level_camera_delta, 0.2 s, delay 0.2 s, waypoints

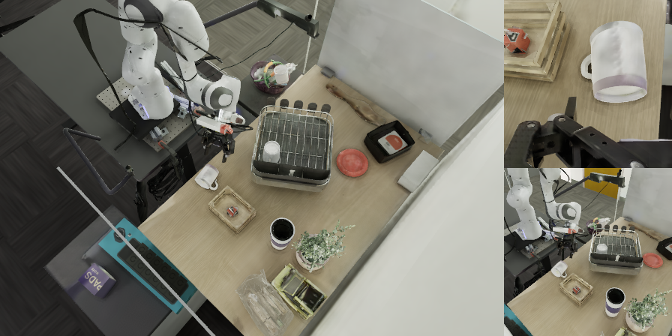R -149 1405 740, -22 70 -68, -85 21 49, 88. Camera 1687, 0 90 45, 100 -1 0

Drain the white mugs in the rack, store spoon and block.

R497500500501500500500
